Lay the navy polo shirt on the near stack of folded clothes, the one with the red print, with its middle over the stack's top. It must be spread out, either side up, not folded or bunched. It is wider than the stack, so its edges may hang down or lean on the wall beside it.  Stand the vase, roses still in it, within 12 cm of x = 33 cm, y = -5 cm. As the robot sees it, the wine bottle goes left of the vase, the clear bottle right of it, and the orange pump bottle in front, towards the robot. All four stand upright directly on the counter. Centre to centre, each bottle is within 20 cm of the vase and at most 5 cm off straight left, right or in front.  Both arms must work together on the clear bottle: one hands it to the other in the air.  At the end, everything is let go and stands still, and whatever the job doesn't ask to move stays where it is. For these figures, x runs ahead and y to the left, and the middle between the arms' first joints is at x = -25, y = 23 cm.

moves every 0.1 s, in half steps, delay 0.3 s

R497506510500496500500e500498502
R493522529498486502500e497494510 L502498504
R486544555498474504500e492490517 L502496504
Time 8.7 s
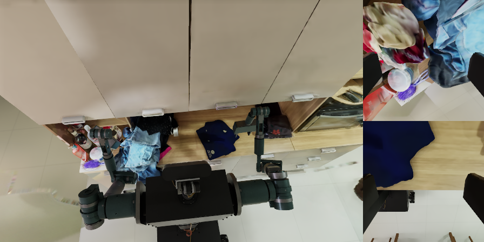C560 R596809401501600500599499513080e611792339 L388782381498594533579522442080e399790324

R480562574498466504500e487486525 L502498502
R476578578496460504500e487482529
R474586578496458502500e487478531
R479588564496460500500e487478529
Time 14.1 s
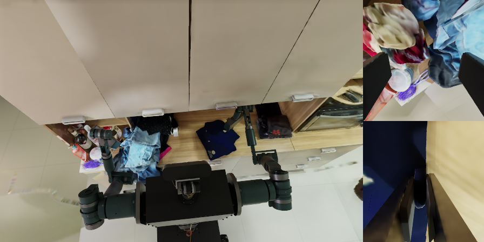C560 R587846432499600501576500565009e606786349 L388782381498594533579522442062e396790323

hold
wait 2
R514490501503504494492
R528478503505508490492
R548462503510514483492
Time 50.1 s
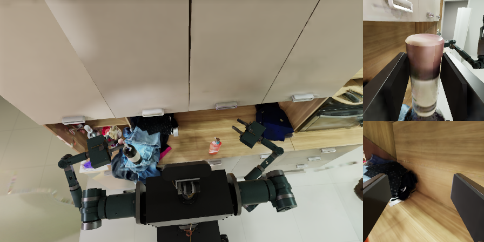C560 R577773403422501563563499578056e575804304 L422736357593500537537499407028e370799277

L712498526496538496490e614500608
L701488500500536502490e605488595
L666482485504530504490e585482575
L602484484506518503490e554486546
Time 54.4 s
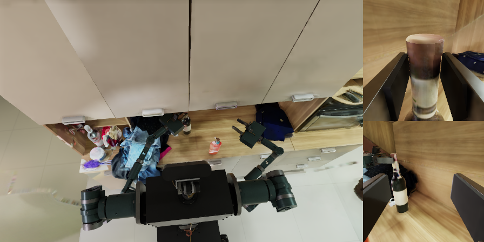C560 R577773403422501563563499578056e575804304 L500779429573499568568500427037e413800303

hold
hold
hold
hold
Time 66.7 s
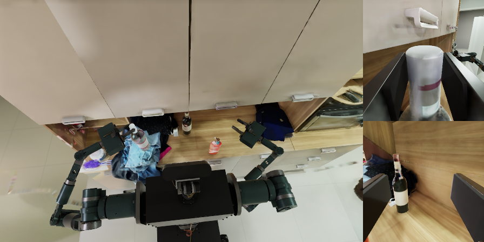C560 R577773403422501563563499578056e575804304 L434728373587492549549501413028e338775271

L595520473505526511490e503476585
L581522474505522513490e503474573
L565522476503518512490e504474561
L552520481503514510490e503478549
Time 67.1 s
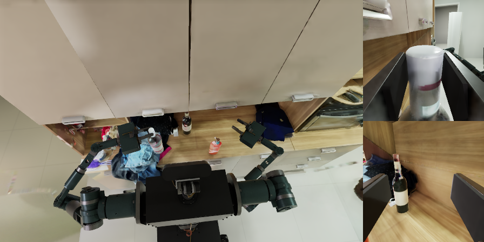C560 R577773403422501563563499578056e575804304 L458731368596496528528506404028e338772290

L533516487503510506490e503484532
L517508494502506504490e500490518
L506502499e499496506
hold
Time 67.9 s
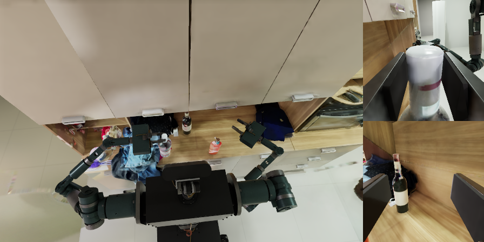C560 R577773403422501563563499578056e575804304 L472736363599505514514509401029e340767306

L522510540494494495490e522512522
L544520579489488491490e544520547
L573530608483484488490e568526567
L602546623479484490490e590526586
L626558623479482492490e609520592
L652570622481480494490e629512596
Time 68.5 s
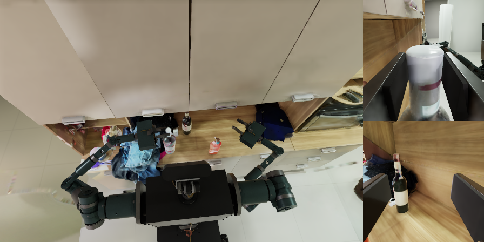C560 R577773403422501563563499578056e575804304 L481741379597500523523501403029e349770314

L671572600484482498490e642500591
L685572581488482503490e656488584
L683562559495484506490e658476568
L671544538503486506490e652468552
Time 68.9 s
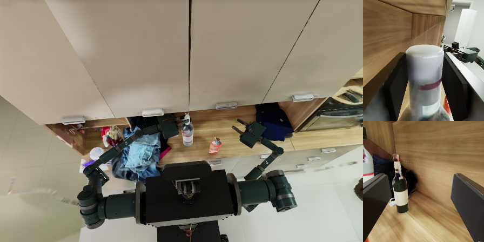C560 R577773403422501563563499578056e575804304 L512756406592501539539488409028e374773332

L655526520509486507490e643462537
L632508505514488505490e622458523
L609498497516490504490e605462511
L575490496512494501490e576472504
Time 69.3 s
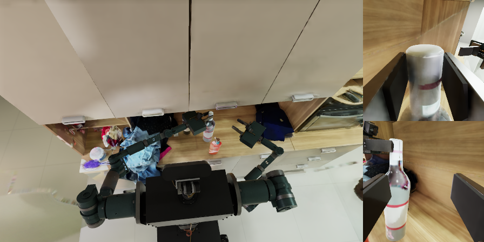C560 R577773403422501563563499578056e575804304 L547766416586504550551491414029e404768344

L545490495508498501490e544484500
L517496496e516494500
hold
hold
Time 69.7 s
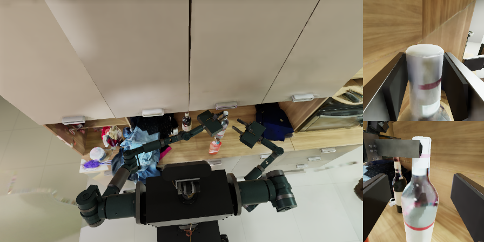C560 R577773403422501563563499578056e575804304 L564765416584500555555499416029e421762346

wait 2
R473504527e483494506
R416510576e454482519
R402506578e450480519
R444496535e473488509
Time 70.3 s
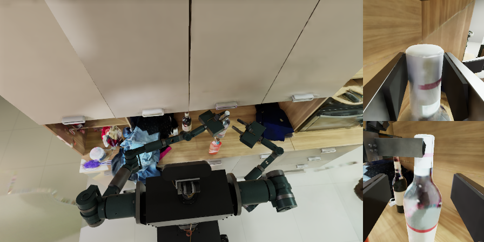C560 R575774405422501563563499578056e573803305 L565765416583500555555500417029e423762346

R485496505
hold
hold
hold
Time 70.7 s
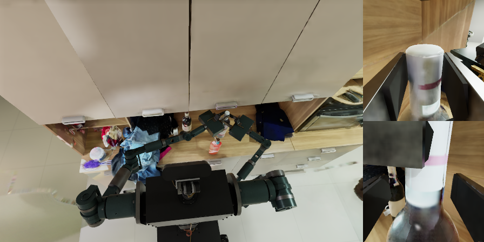C560 R562774416422501563563499578056e567801307 L565765416583500555555500417029e423762346

R500500500500500500460
R500500500500500500460
R502500502500502500466
R500500500500500500470
R500500500500500500470
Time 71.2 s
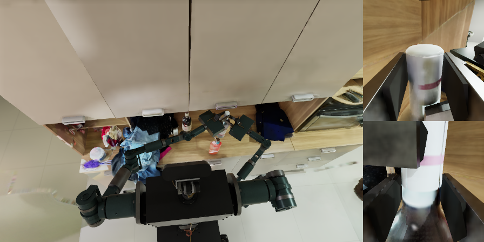C560 R563774416423501563563499577033e567801307 L565765416584500555555500416029e423762346

R500500500500500500470
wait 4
L500500500500500500527
L500500502500500500527
L500498502500500500516
hold
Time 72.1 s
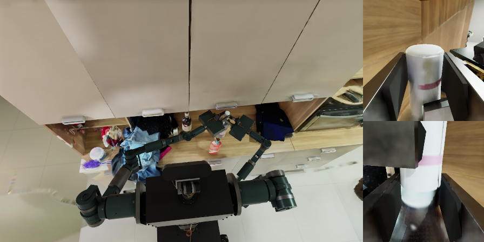C560 R563775416423501563563499577031e567801307 L565764416584500555555500416033e423762346

hold
hold
hold
hold
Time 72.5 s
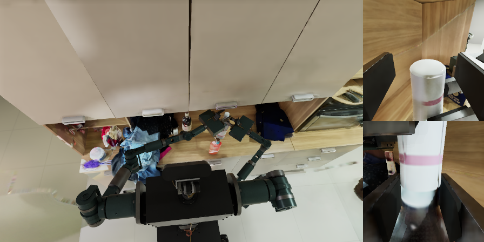C560 R563776415422502563563500578031e567800309 L565763416583499555555500417055e423761346

hold
hold
R533518535500512500490e496496520
R591550596500530500490e490486557
R600558603502532498490e491482565
R547524547500516500490e495490532
R505500507
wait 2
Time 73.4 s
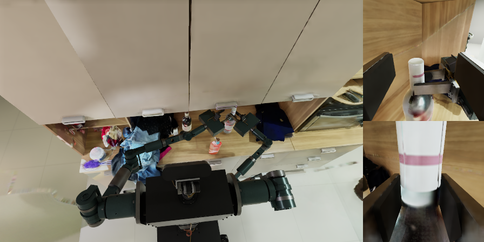C560 R579785431435502576576499565030e566799316 L565763416583499555555500417055e423761346

hold
hold
R500512500e502502498
R500532500e501502494
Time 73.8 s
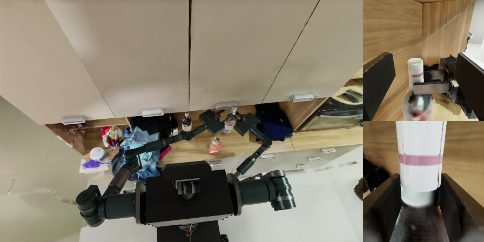C560 R578785431435502576576500565030e566798316 L565763416583499555555500417055e423761346

R500534500e501502492
R500518500e500502496
R500504500
hold
hold
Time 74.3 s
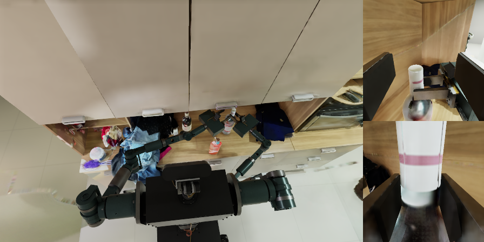C560 R578789431435501576576499565030e566799315 L565763416583499555555500417055e423761346

hold
R500502500500500500526 L500502500500500500525
R500502500500500500526 L500500500500500500525
R500500500500500500517 L500500500500500500506
hold
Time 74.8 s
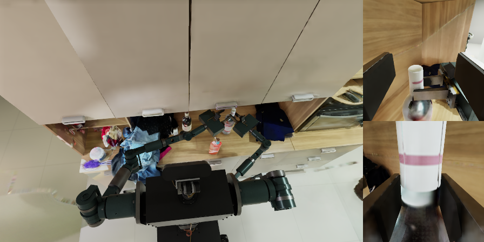C560 R578789431435501576576499565035e566799315 L565763416583499555555500417064e423761346

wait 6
R527496477e518510486
R578480426500502502500e555530451
R600466390e582540426
R570472407498498496500e569528437
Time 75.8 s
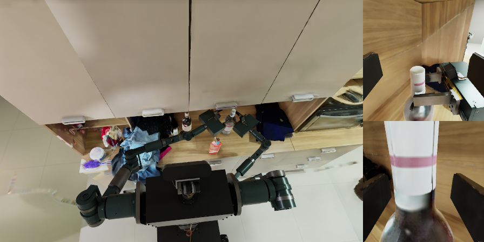C560 R579788430435500576576499565056e567799314 L565763416583499555555500417079e423761346

R526492462e531510475
R507502495
hold
hold
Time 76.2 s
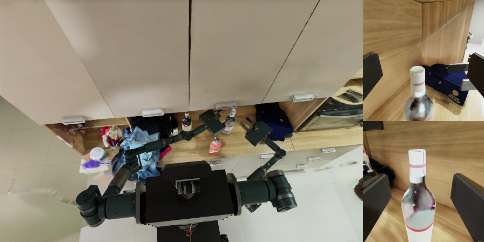C560 R594782412435501576576499565056e579805304 L565763416583499555555500417079e423761346

hold
Le500500500
L496500498e496504498
L492500495502502502500e492510495
L491500493506504505500e489516493
L484500494506504505500e485520492
L481500494508504505500e481524490
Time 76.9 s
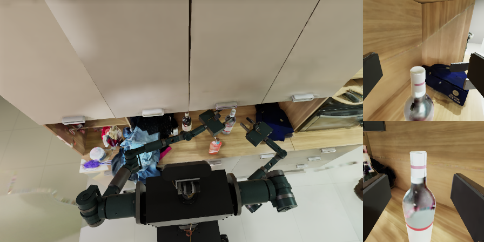C560 R594782412435501576576499565056e580805303 L565763415584499554554501416079e422763346

L475498491510504505500e477528486
L469498493512504505500e474532483
L462496494514504505500e470534479
L454494495516504506500e466538474
